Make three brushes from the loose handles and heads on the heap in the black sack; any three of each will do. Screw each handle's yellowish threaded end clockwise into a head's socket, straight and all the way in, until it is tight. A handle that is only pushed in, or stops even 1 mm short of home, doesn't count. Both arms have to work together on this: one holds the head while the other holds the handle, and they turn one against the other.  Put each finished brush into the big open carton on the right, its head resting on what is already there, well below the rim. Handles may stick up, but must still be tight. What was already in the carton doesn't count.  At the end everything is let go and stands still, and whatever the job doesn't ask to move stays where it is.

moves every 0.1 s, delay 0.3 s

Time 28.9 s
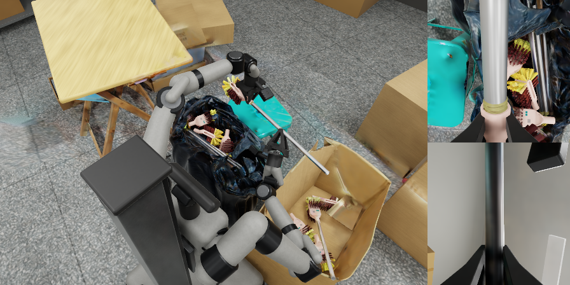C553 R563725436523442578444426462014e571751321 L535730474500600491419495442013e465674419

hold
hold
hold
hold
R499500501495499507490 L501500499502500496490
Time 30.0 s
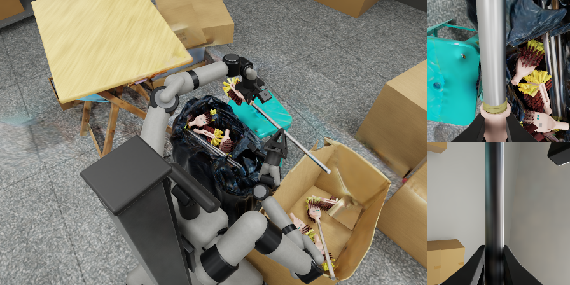C553 R565726437535461585462411475014e572749319 L536731474512599499419509442013e458673418

R495500501488498516490 L500498500506500491490
R495499500489498516490 L500498501507500491490
R496499500489498516490e506480504 L501497501507499490490
R495498501488499516490e506478506 L501495502507499489490
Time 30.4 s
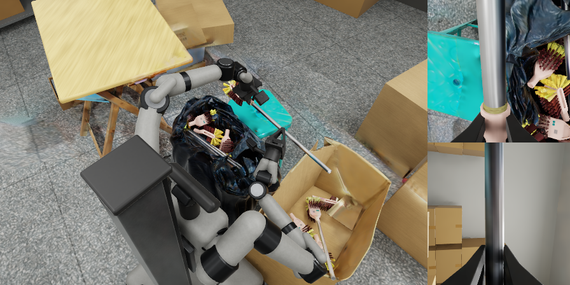C553 R565726438542482589482402489014e574745319 L536731474523597506421522443013e452671416

R494495501488499516490 L500495503507499490490
R494497501489498517490 L500494503508499490490
R494498501490498517490 L500495503508499490490
R493498501489498517490 L499496503508499490490
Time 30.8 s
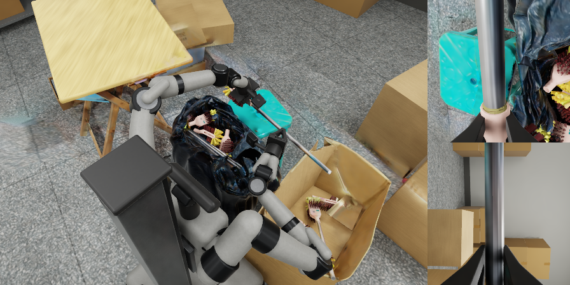C553 R565727437544508590506400506014e576739320 L537731474535592514424537446013e446671415

R492498502489499517490e503484512 L498496503508500491490
R493497502489499516490e503484513 L499495503508500491490
R494496502489498516490 L499495503508500491490
R493497502490498517490 L499496503508500491490
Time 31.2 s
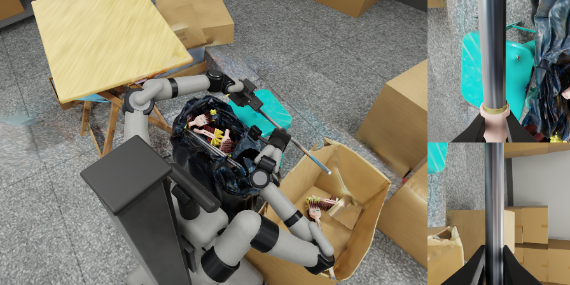C553 R565728437539533586530407522014e577735323 L538731474548585523431552450013e441671413

R492498502489499517490 L499497503508499491490
R493497502489499516490 L498497504508499491490
R493496502490498516490 L499497504508499491490
R494497502490499517490 L498497503508500491490
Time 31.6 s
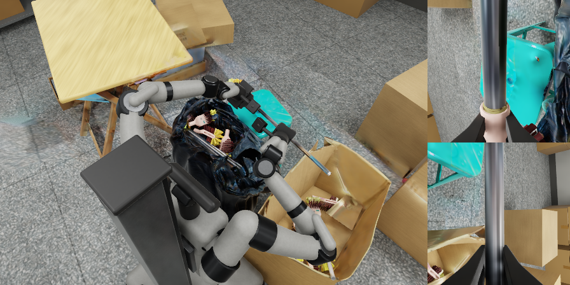C553 R565729437527558577554425538014e578730328 L538730474559574531440566456013e437671412

R494498501489499517490e500482511 L498497503508500491490
R493497502489499517490e499480511 L498497503508499490490
R495497501489499516490 L499496503508499490490
R494498501489499517490 L498497503508500491490
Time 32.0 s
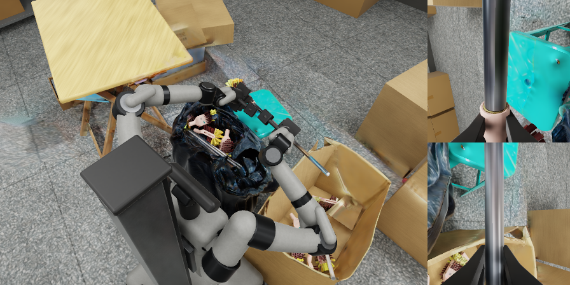C553 R564729437513572568568444547014e578726332 L539729474567564537448576461013e434672412

R494498501489499517490 L499497503508500491490
R494498501488499517490 L499497503508500490490
R494498501488499517490e496475508 L499497503508500490490
R494497500489499517490e495473507 L498496503508499491490
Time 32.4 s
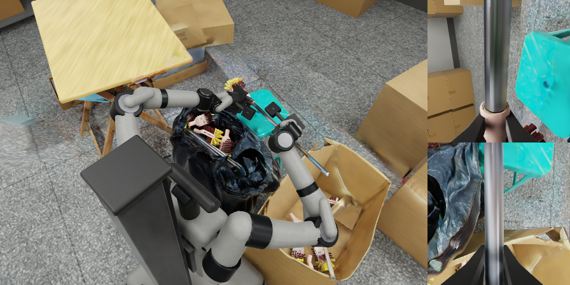C553 R564729437494583555578469554014e577719336 L539728475575551543459586468013e433673412

R495496501490499516490 L499495503508499491490
R496497501489499516490 L498496502509500491490
R495500501488499517490 L498498502509500490490
R495500500488499518490e488473511 L498497502508499490490e494513511
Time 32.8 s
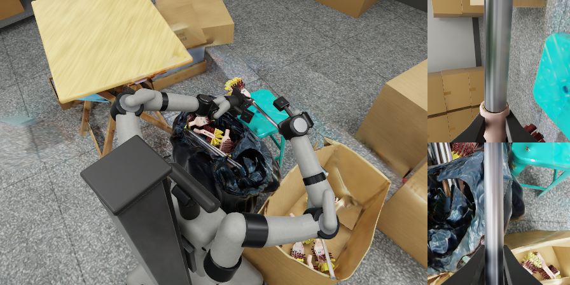C553 R563728436471587540583501556014e575710340 L539727475581535548473594477013e433676414

R495499500488500517490e486471512 L498496503509499491490e486523517
R495498500488499516490 L499494502509500490490
R492498502488498517490 L495497504508499490490
R492499502493499511490 L494502503504499494523
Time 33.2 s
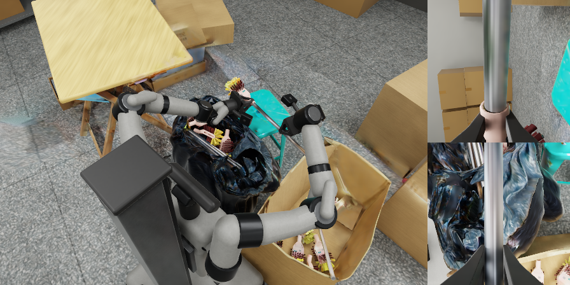C553 R563728436452583527579528554014e572702343 L540728475584522550483597485013e432679418

R492498502498499503490 L494502503502499498523
R495498502 L496496503503500499519
R499498501 L495496506503499500500
L494499506
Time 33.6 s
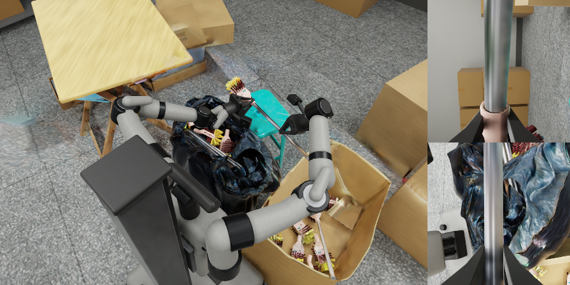C553 R562729436438576516572548549014e565692348 L540727474586510551493599491023e426690425

L494500507502498501500
L495499505
L497500503
L498500503
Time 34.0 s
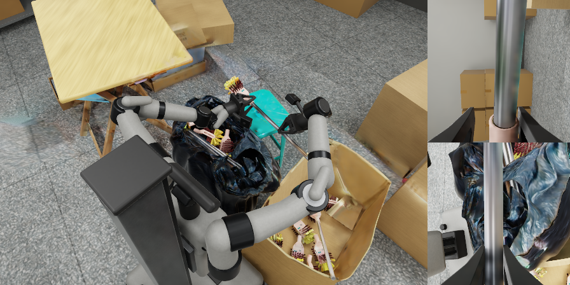C553 R561729436438577516572548550014e565692348 L540726474586509550494600493034e426690424

L499500502
hold
hold
hold
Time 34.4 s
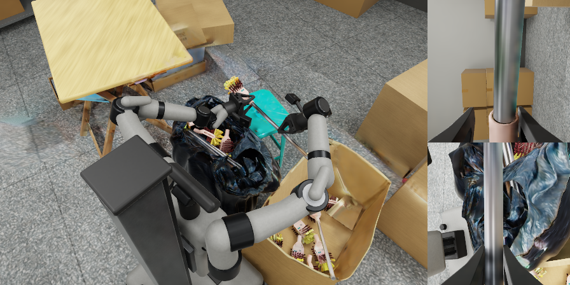C553 R561728436438577516572548550014e565692349 L540726475586508551494600493034e425690424

R514502504503500496490
R529503509506500492490
R539504512507501489490
R525505507504501494490e494493503
R522506498503500496490e497492496
R528503490504500494490
R538499487505501493490
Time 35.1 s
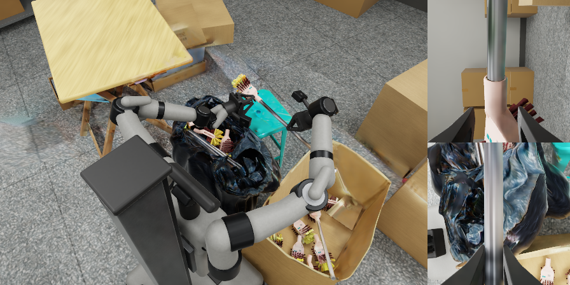C553 R571728439446581522576537553014e565692349 L540726475586508551494600493034e425690424

R530501488503502496490
R524504485502499496490
R526506478503498494490e506495477
R532507471504498493490e506494471
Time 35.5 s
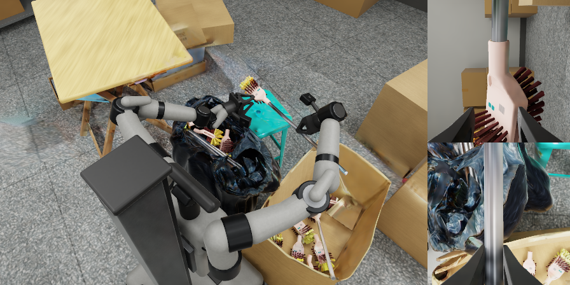C553 R582729436452584526579528555014e565690345 L540726475586508551494600493034e425690424

R525505478502500496490
R520500479503499496490
R519503476503496494490
R525506468503496493490
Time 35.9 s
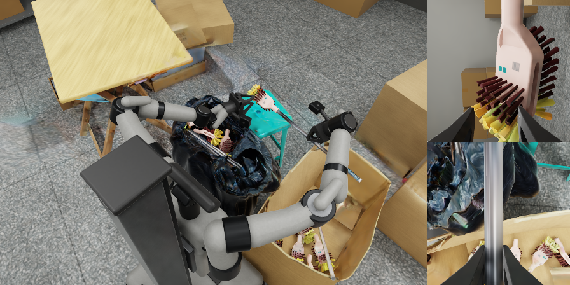C553 R590732429457586527578521559014e567689338 L540726475586508551494600493034e425690424

R523507475502500496490
R520508475502500496490
R519508474503497495490e500497478
R523509468503496495490e499496475
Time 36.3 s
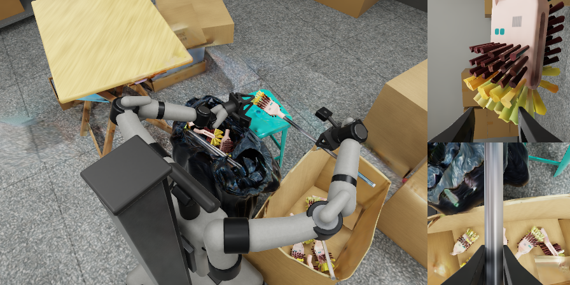C553 R599731420463588530577511563014e569688328 L540726475586508551494600493034e425690424

R522505475501500496490
R522501477503500495490
R522503474503497494490
R526506466503497494490
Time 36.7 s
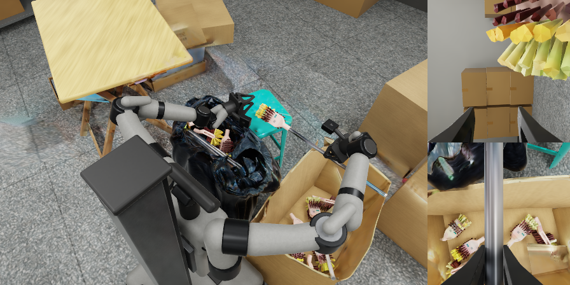C553 R605734410466589531574505567014e569687320 L540726475586508551494600493034e425690424

R520509474501500496490
R518510475501499496490
R518509475502496495490
R524509468503496494490
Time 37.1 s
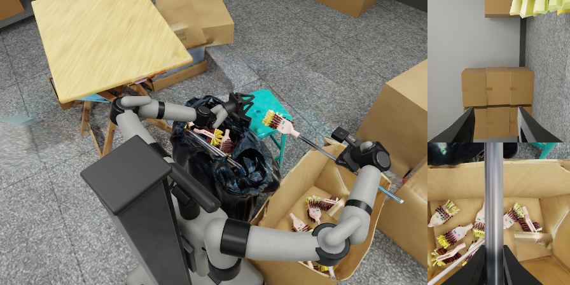C553 R611733403472590534571496570014e569687314 L540726475586508551494600493034e425690424

R520509474502500496490
R519508474502500496490
R521507472503497495490
R526509466503497494490
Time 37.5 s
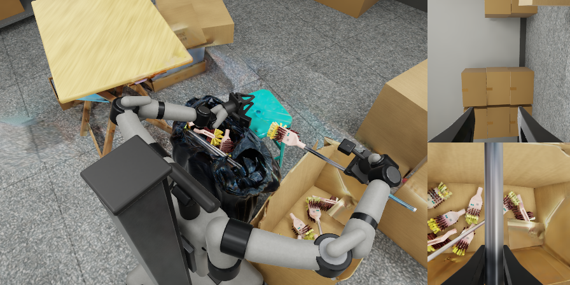C553 R617735394476590535566489574014e569688308 L540726475586508551494600493034e425690424

R521508473501500496490
R519506475502500496490
R520505474503497495490
R526506467504497494490e499503493
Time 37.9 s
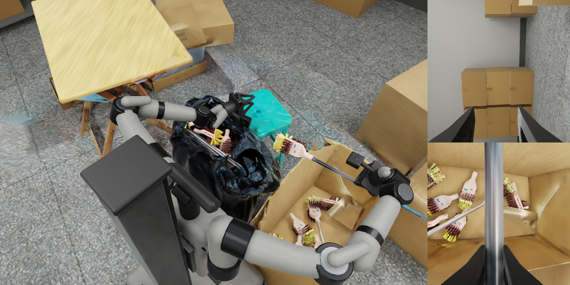C553 R625737385481591537562482576014e569689303 L540726475586508551494600493034e425690424

R521508472502500496490
R518509475502499496490
R520507475503497494490
R526509469504497493490
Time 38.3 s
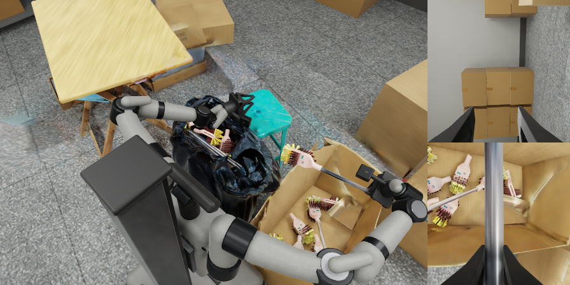C553 R633740374486590540557474578014e569691300 L540726475586508551494600493034e425690424

R518511473501500496490
R517514478502499495490
R520517479504495493490
R525522474505495492490
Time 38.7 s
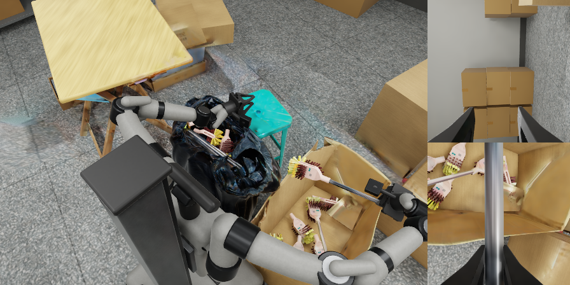C553 R639741367490589544550467580014e570693299 L540726475586508551494600493034e425690424

R521535480500497491490
R516540492496498490490
R511534500496498491490
R507534506496498492490
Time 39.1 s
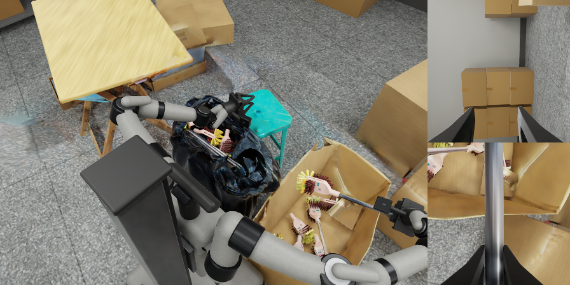C553 R649747357500588547541457580014e572697300 L540726475586508551494600493034e425690424

R505537509494499492490
R502541514493500492490
R499527511496499495490
R499524511497499496490
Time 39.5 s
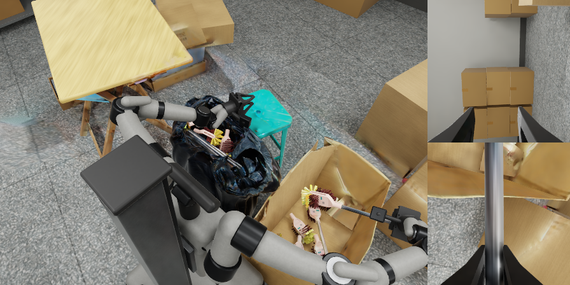C553 R654760358512590541533457584014e573700301 L540726475586508551494600493034e425690424

R501528513496500494490
R499536516495500493490
R495526515497499497490
R497525514497500496490
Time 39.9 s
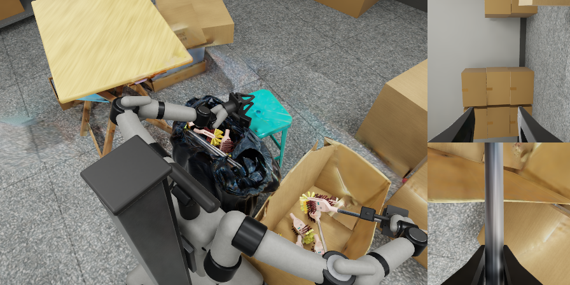C553 R655769363519591537530459586014e574702303 L540726475586508551494600493034e425690424

R500530513495501494490
R498536516494500493490
R494526516497498497490
R495527514497498497490
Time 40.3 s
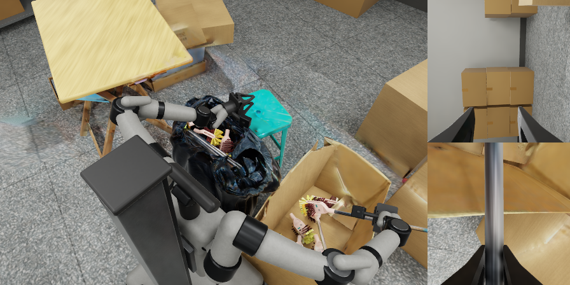C553 R656780368528591530527462588014e575705306 L540726475586508551494600493034e425690424

R499531513496500494490
R499536516495500493490
R493530513496499497490
R490525509
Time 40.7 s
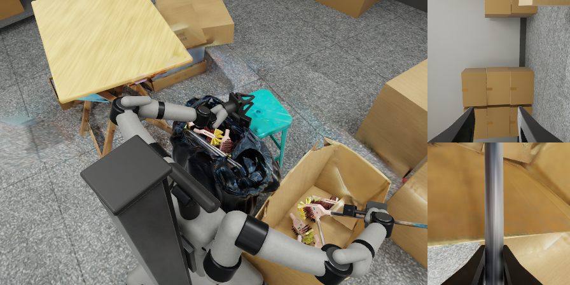C553 R655788374534590527524464590014e576709309 L540726475586508551494600493034e425690424

R492522504
R491524503
R486526505
R487523505
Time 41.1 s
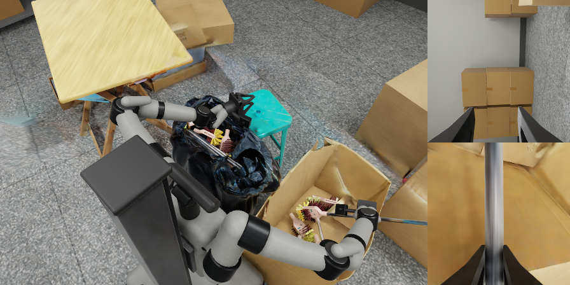C553 R653798380538589523523467592014e577713314 L540726475586508551494600493034e425690424

R493513502
R496511500
R495511501
R494513501
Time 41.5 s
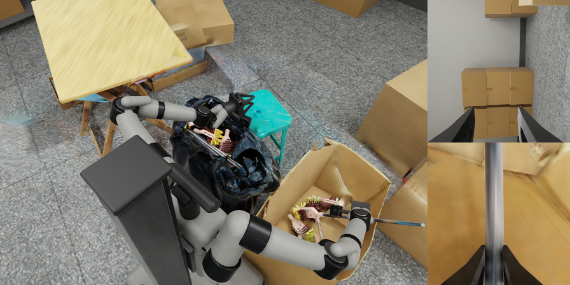C553 R650804382538590523523467592014e577716315 L540726475586508551494600493034e425690424

R494512500
R495511499
R495511499
R495511499
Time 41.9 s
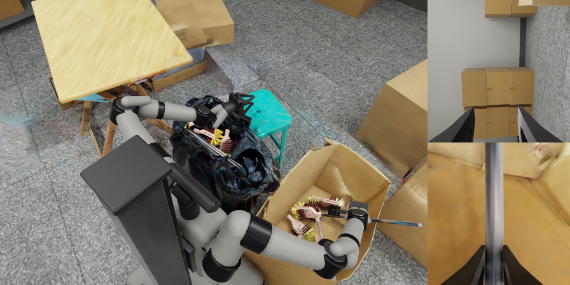C553 R649807383538589523523466591014e578717315 L540726475586508551494600493034e425690424

R495511499
R496509499
R497507498
R498505497
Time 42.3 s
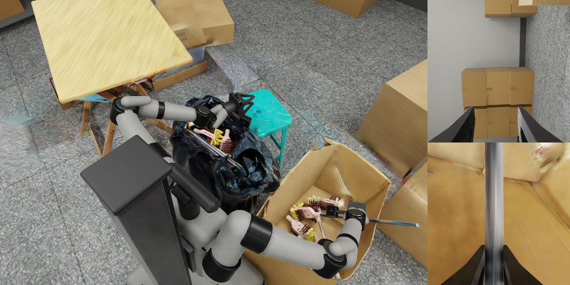C553 R648809383538589523523467591014e578718316 L540726475586508551494600493034e425690424

R498505497
R498505497
R499505497
R499504497
R500502498
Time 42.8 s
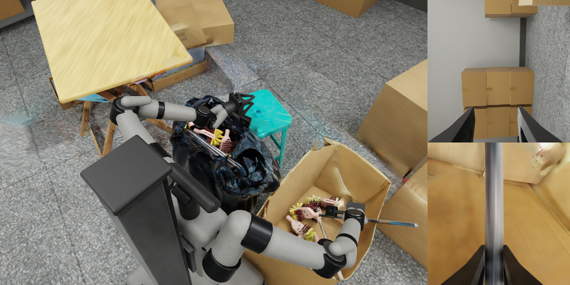C553 R648809383538589523523467592014e578719316 L540726475586508551494600493034e425690424

R500501498
hold
hold
hold
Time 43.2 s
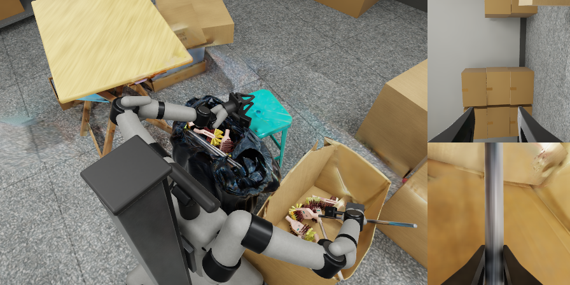C553 R647811383538590523522467592014e578719316 L540726475586508551494600493034e425690424

hold
R500500500500500500514
R500500500500500500507
R500500501500500500505
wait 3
R491480495
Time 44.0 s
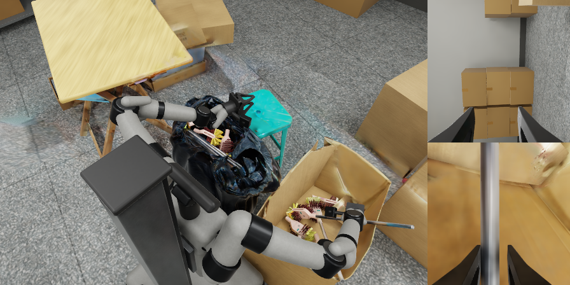C553 R648811383538590523522467592020e578719316 L540726475586508551494600493034e425690424

R482460491
R478445491501502504500
R484439492502505506500
R476444496502505509500
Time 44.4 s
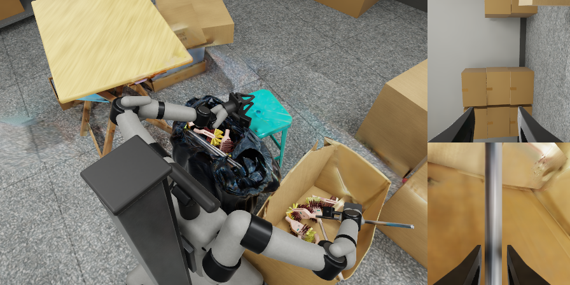C553 R643809383536590523521468592020e577716313 L540726475586508551494600493034e425690424

R469450498501504511500
R468452498501503512500
R471449499501504511500
R470449500501504511500
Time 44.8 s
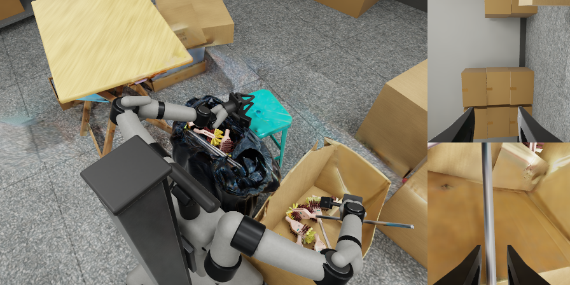C553 R631786381526594524530469590020e572701302 L540726475586508551494600493034e425690424

R468449502502504511500
R469448501502504511500
R470447501502504511500
R470447501502504511500
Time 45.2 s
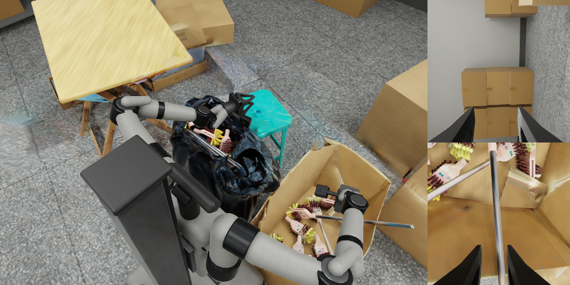C553 R619771381512597523539474588020e568693297 L540726475586508551494600493034e425690424

R469448501502504511500
R469448501502504511500
R468448502502504511500
R467449502502503511500
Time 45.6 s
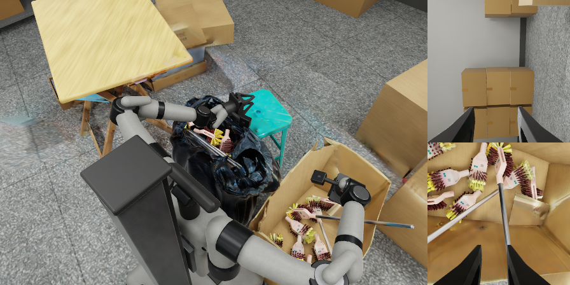C553 R606752381497597525548480585020e562686292 L540726475586508551494600493034e425690424

R467449502502503510500
R480468500501502506500
R493486500
R499498499
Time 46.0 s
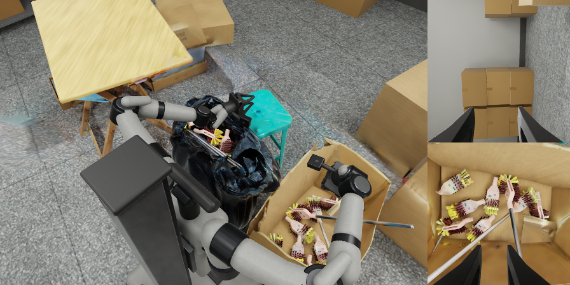C553 R591731382481594527556488582020e557682289 L540726475586508551494600493034e425690424

R499499498
R499499498
hold
hold
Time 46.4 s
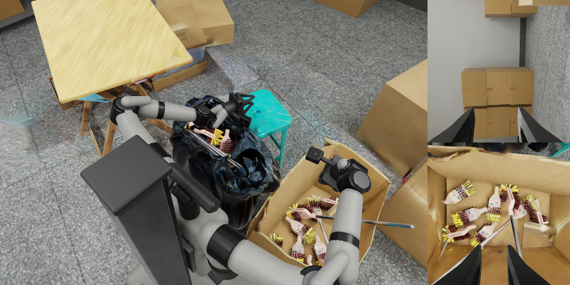C553 R590727383481594529556487582020e556680288 L540726475586508551494600493034e425690424

hold
hold
L501500499501501500500e501500501
L503501498503503501500e502500501
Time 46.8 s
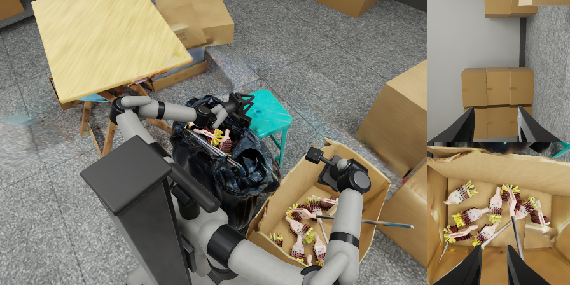C553 R589727383480594528556487582020e556680288 L540726475586508551494600494034e425690424

L507502494506507502500e503500501
L509504491508511504500e505499501
L512505486510514506500e507498501
L512509484513516508500e508497501
L512516480514519511500e510497502
L508524478515521515500e511496501
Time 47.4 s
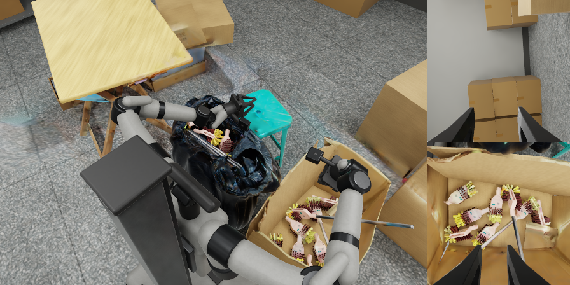C553 R589727382480594528556488582020e556680288 L542728472591508541489599506034e427690425

L503531479516522518500e511495501
L495539481517523521500e512495500
L486547485517523525500e513494500
L476551491517522529500e513493499
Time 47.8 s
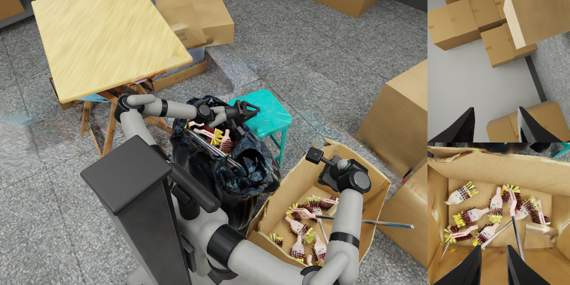C553 R589727382480594528556488582020e556680288 L545736465596518520477593527034e430689425

L466551500517520531500e513492498
L455549510517518533500e513492497
L444545519517516535500e513491497
L438536528517514536500e512491496
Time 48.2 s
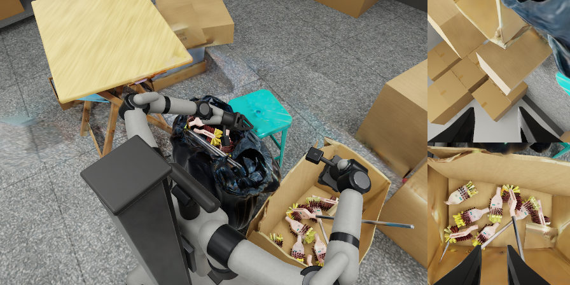C553 R589727382480594528556488582020e556680288 L537756460586551499459571557034e435687425

L434525534517511535500e512491496
L433513539517508534500e511491495
L433503540515506532500e510492495
L440492540514504528500e509493496
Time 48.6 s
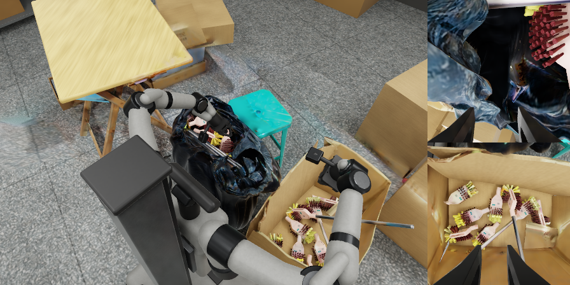C553 R589727382480594528556488582020e556680288 L509775470546589501448526581034e440683424

L448487535512502524500e508494496
L457485528510501520500e506495497
L469485522508501515500e505496497
L482490513505500509500e503497498
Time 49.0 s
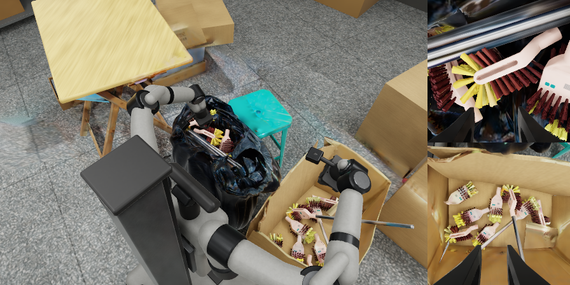C553 R589727382480594528556488582020e556680288 L486775484511598516449492586034e443681423

L493495506503500504500e502498499
L498498502
L499498501
hold
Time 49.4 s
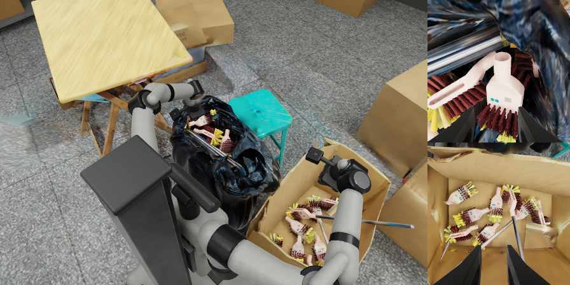C553 R589727382480594528556488582020e556680288 L475771491494597524452476585034e444680422

hold
hold
hold
hold
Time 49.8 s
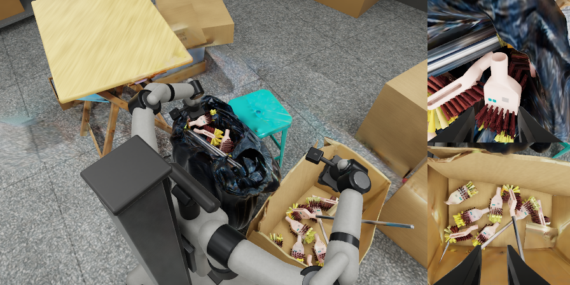C553 R589727382480594528556488582020e556680288 L475771491494597525453475585034e444680422

L498506501
L497512503500499499500
L498511503
L498512504501499498500e489510507
L498512505502499498500e486511507
L495512501
L491516499499499500500
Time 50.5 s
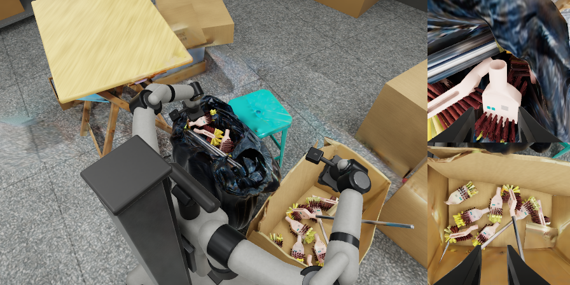C553 R589727382480594528556488582020e556680288 L475774493494596527452474584034e444681423

L496514502500499498500
L498511503
L499512502
L500513504
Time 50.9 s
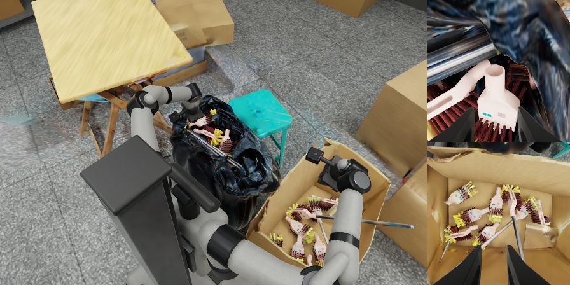C553 R589727382480594528556488582020e556680288 L474778493495596527451474583034e441684425

L499511504
L500511504e496508505
L503512505e497510506
L499512503
